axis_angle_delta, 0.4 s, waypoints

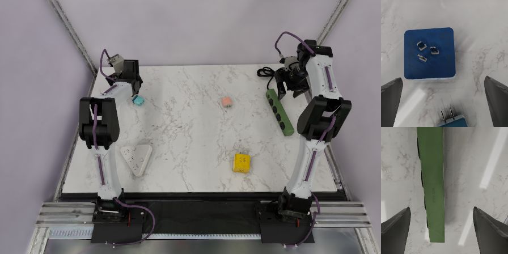R 471 -385 116, 24 5 -97, 18 -98 -1, 67. L 570 361 86, 64 58 -51, 66 -75 -2, 86. Camera -111 15 855, 50 3 -87, 1 -100 -3

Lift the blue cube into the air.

right position: -0.1 0.9 -4.8; rotation: 0.06 -0.93 0.36 1.3; gripper: 6.6
left position: -1.1 0.8 -0.4; rotation: -0.12 0.18 0.98 1.8
